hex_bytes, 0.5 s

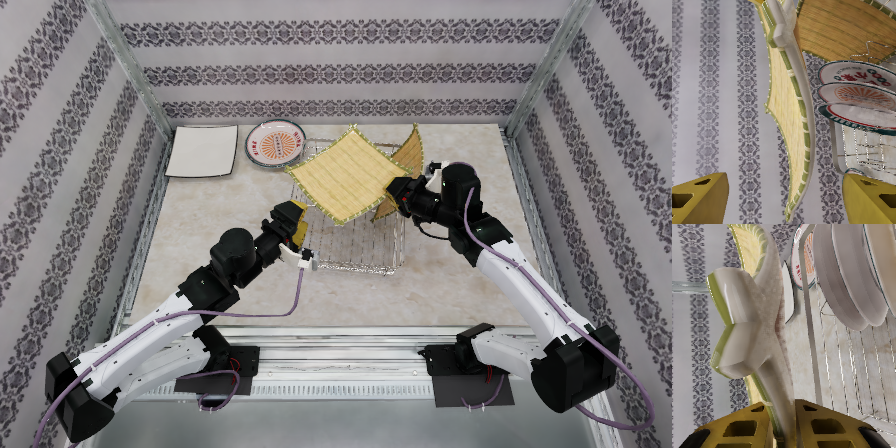R 108 678 472, -69 37 62, 36 92 -14, 8. L -77 669 399, 63 14 76, -7 99 -13, 56. Camera 956, -1 87 50, 100 1 0

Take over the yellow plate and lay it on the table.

80A7F280380480D810FFF8077FB8087EA809801654
